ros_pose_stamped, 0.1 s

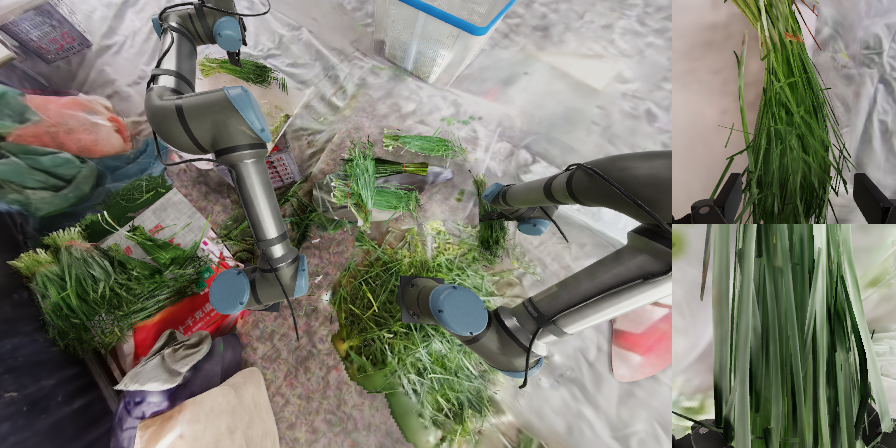R 381 -721 35, 0 0 -100, 5 -100 0, 88. L 929 481 387, 37 25 -90, 92 -21 32, 87. Camera 51 9 946, 28 4 -96, 7 -100 -2
right_pose: {position: {x: 0.3814, y: -0.7206, z: 0.0352}, orientation: {x: -1.000, y: -0.023, z: -0.002, w: 0.001}}
right_gripper: {position: 0.0875}
left_pose: {position: {x: 0.9292, y: 0.4809, z: 0.3869}, orientation: {x: 0.744, y: 0.628, z: 0.226, w: 0.024}}
left_gripper: {position: 0.0872}

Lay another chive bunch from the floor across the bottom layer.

right_pose: {position: {x: 0.3833, y: -0.7196, z: 0.0326}, orientation: {x: -1.000, y: -0.024, z: -0.003, w: 0.001}}
right_gripper: {position: 0.0876}
left_pose: {position: {x: 0.9292, y: 0.4807, z: 0.3866}, orientation: {x: 0.744, y: 0.629, z: 0.226, w: 0.025}}
left_gripper: {position: 0.0873}
